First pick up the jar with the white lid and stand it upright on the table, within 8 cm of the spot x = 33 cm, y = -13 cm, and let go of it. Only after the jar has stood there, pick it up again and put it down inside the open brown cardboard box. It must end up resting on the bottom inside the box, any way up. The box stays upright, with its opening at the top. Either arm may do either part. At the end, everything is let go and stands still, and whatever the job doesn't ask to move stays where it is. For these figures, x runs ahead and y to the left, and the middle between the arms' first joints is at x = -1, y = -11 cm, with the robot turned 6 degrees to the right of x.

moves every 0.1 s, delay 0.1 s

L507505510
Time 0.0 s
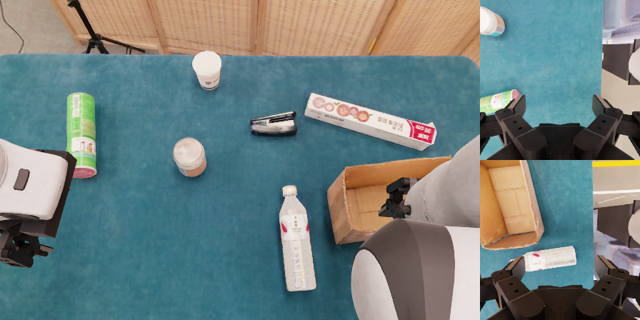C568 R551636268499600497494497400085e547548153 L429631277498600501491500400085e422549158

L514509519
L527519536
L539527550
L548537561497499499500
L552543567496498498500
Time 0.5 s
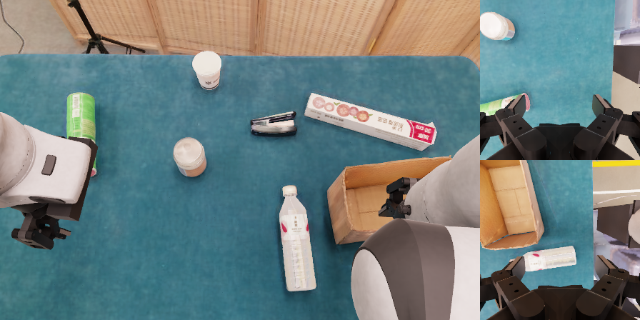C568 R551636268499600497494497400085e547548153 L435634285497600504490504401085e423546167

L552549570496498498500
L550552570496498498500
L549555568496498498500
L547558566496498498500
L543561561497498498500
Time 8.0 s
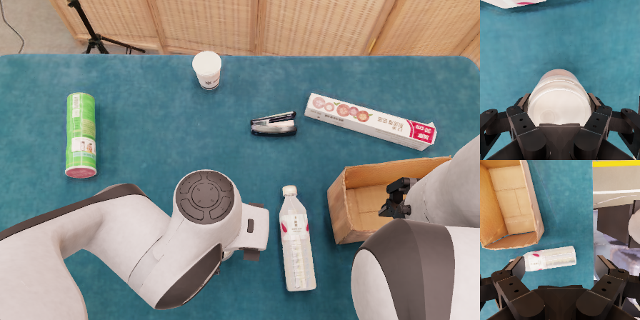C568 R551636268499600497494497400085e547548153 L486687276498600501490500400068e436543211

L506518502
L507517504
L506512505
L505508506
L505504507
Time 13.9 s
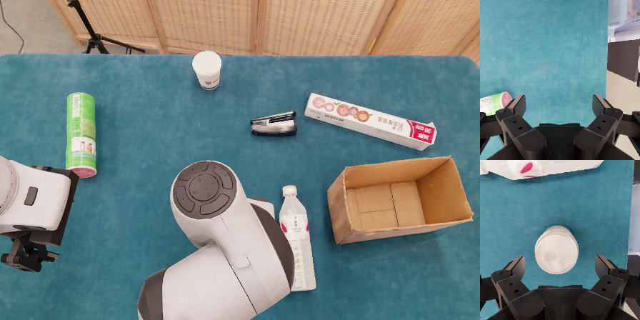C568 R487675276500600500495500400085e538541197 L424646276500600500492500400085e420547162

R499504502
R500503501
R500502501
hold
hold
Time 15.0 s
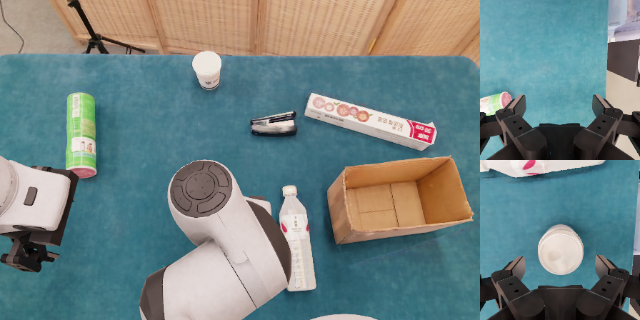C568 R487678277500600501495501400085e537542201 L424646276500600500492500400085e420547162

R502536497
R502535497
R502528498
R503523499
R504514500
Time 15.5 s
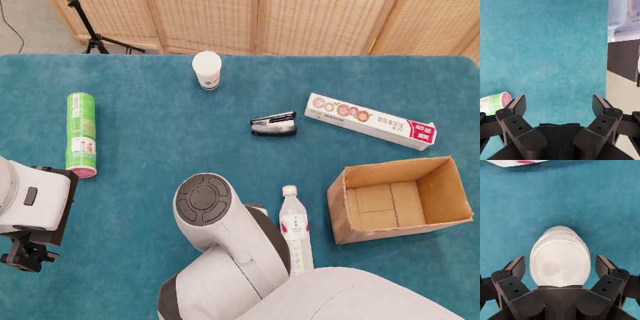C568 R486689277500600500495500400085e537545212 L424646276500600500492500400085e420547162

R504508501
R504503501
R504501501
R504501501
R504501501
R503501501
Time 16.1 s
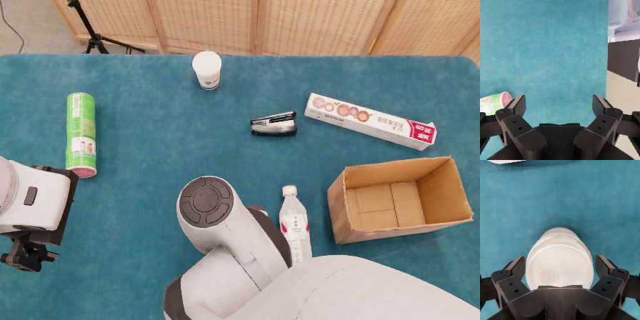C568 R486692277500600500495500400085e536546215 L424646276500600500492500400085e420547162

hold
hold
R499500498
R499500498
hold
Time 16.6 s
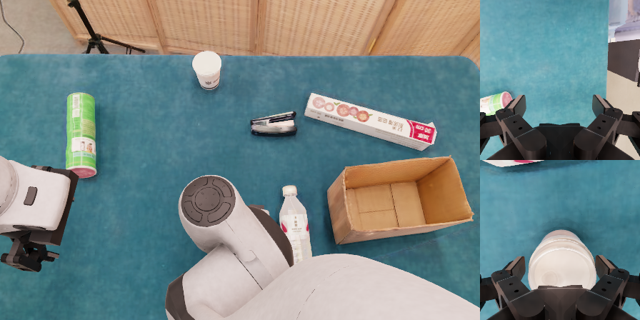C568 R487692277500600500494500400085e536546215 L424646276500600500492500400085e420547162

hold
hold
hold
R501500499500501500465
R501500499500500500465
R500500499500500500469
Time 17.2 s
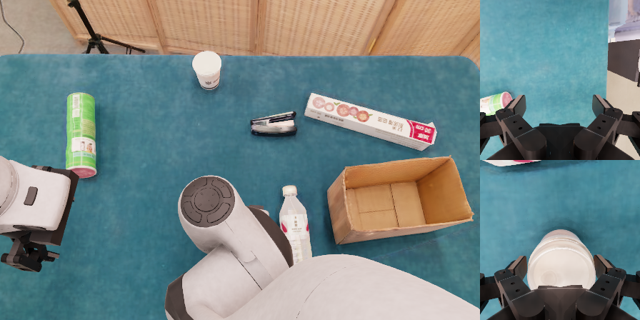C568 R487692277500600500494500400076e536546215 L424646276500600500492500400085e420547162

R500500499500500500479
R500500499500500500482
R500500499500500500482
R500500499500500500482
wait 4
R500487499
R501474499
R503449500500505500490
R507427501500509500490
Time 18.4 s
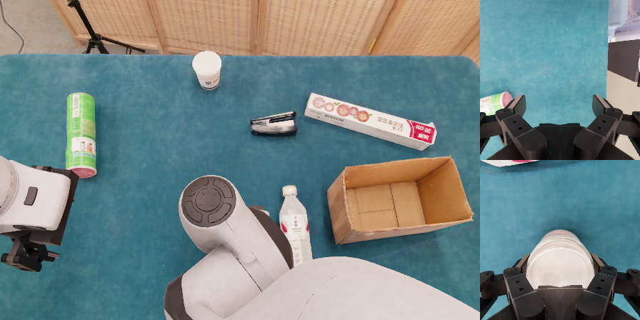C568 R487691277499600500493500400068e537545212 L424646276500600500492500400085e420547162

R517409503501518499490
R524400505501524499490
R539404507501529499490
R552412509500533499490
R566429512499535500490
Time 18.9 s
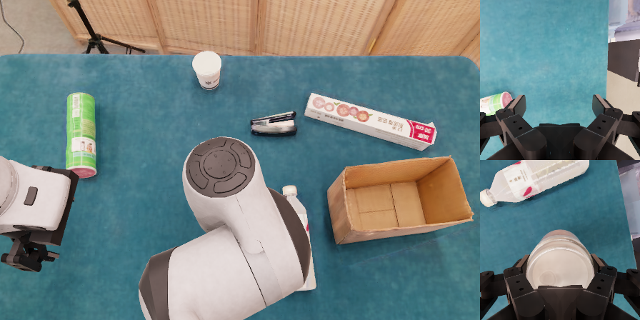C568 R494664280500600501466501406068e540541189 L424646276500600500492500400085e420547162

R574444514499535501490
R579461515498535501490
R581473515498535501490
R582484516498535501490
R583490516498535501490
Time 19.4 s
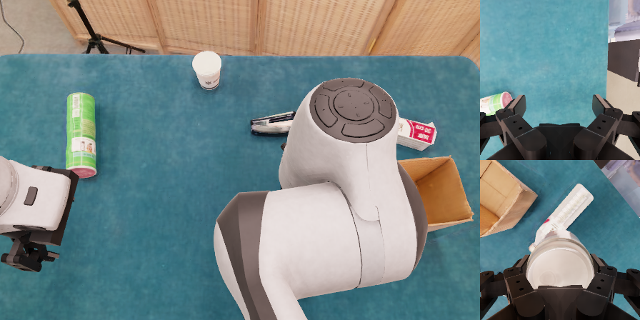C568 R523648287500600502428502431068e542541176 L424646276500600500492500400085e420547162

R584493517498535500490
R584495518497535500490
R580497521497533500490
R576497524498531500490
R567497525498522499490
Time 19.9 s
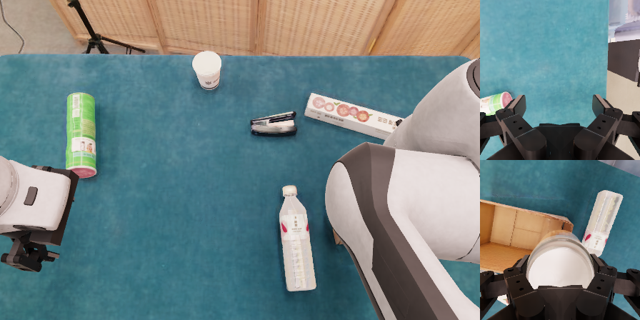C568 R555648292499600501405500470068e543541180 L424646276500600500492500400085e420547162

R559496525499514499490
R546496522499507499490
R536495520499503500490
R523494516
R514493512
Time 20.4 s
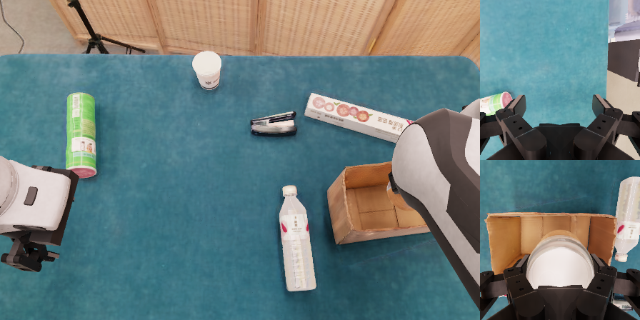C568 R574649297500600500401500487068e546540189 L424646276500600500492500400085e420547162

R508492509
R506492507
R505492506
R505492506
R505493505
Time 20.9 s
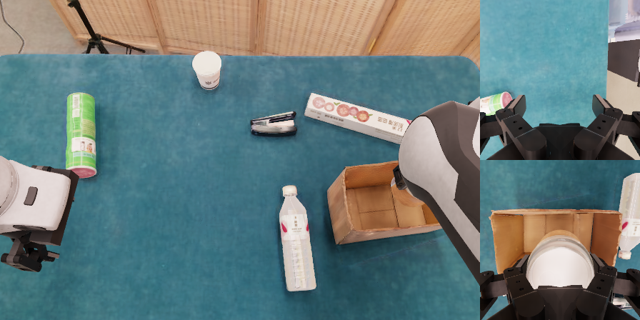C568 R576649298500600501401500487068e547540191 L424646276500600500492500400085e420547162

R504495503
R502498500
hold
R498500498
R498500498
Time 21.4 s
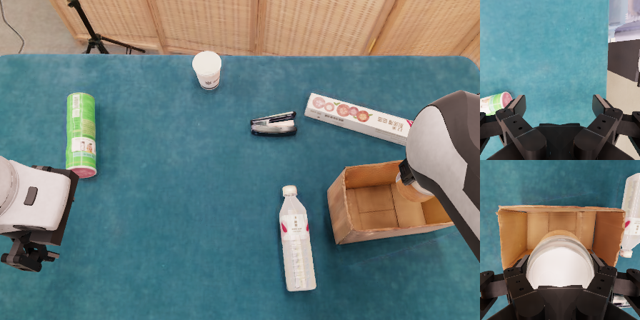C568 R577647300500600500401500486068e548540192 L424646276500600500492500400085e420547162

R498500499
hold
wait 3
R500512499
R500526499
R500545499
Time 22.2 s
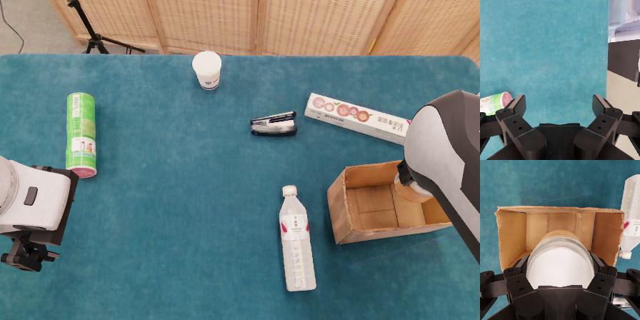C568 R577648299500600499401499485068e548540193 L424646276500600500492500400085e420547162

R500561500
R500571500
R500574500
R500569501
R500563502502502499490
